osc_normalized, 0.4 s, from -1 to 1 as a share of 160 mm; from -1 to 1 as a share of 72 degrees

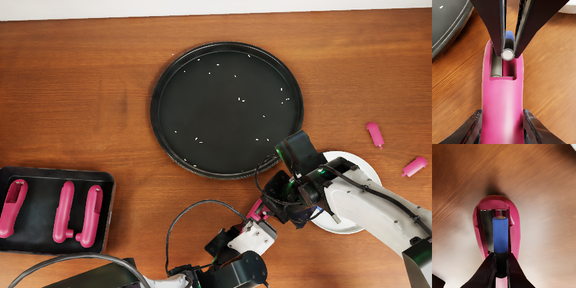R 232 -46 49, -2 42 -91, -66 -69 -30, 9. L 190 1 34, 69 -35 -63, -61 -75 -25, 31. Camera 29 37 925, 37 3 -93, 0 -100 -3

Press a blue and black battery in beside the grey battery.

[0.000, 0.002, -0.001, 0.000, 0.000, 0.000, 1.00, 0.000, 0.002, -0.001, 0.000, 0.000, 0.000, 0.62]
